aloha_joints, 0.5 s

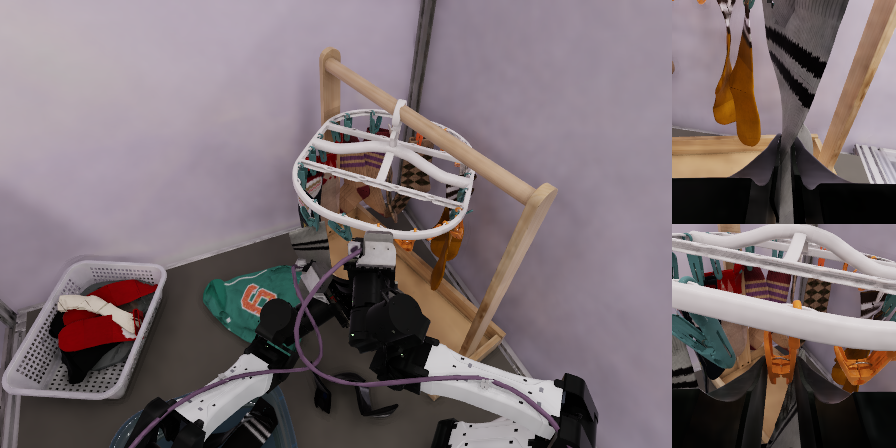R joints 43 60 53 40 66 -34, 308 -256 421, 87 -45 19, -47 -88 5, 19. L joints -55 124 92 52 28 -18, 296 -253 296, 10 -95 29, -99 -6 15, 4. Camera -121 -16 1013, 62 -24 -74, -38 -93 -1
[-0.953, 2.171, 1.601, 0.904, 0.496, -0.315, 0.05, 0.750, 1.043, 0.933, 0.694, 1.159, -0.592, 0.22]

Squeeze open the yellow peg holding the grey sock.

[-0.954, 2.163, 1.596, 0.921, 0.491, -0.317, 0.00, 0.747, 1.046, 0.951, 0.714, 1.162, -0.584, 0.06]
